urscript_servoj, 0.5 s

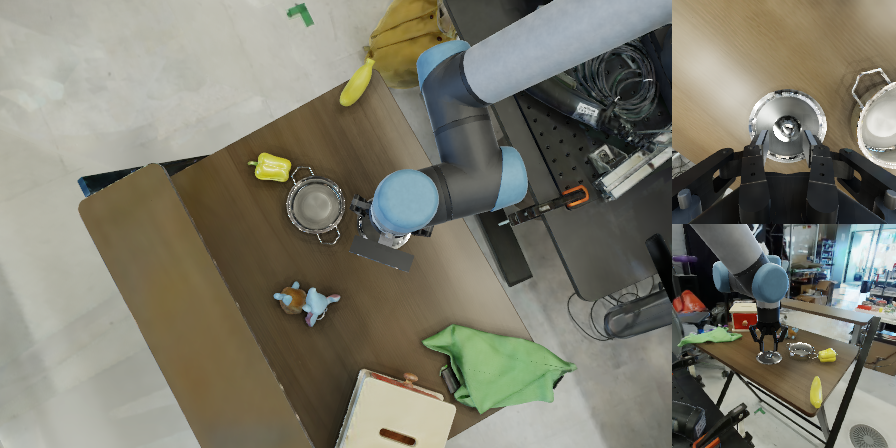R joints -187 -57 108 -141 -90 -56, 589 64 45, -1 0 -100, 76 -65 0, 36. Camera 705 122 1105, -3 -8 -100, -93 36 0
servoj([-3.2595, -0.9922, 1.8837, -2.4580, -1.5733, -0.9812])
rq_move(147)

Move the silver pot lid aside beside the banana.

servoj([-3.2589, -0.9508, 1.8773, -2.4912, -1.5732, -0.9806])
rq_move(146)
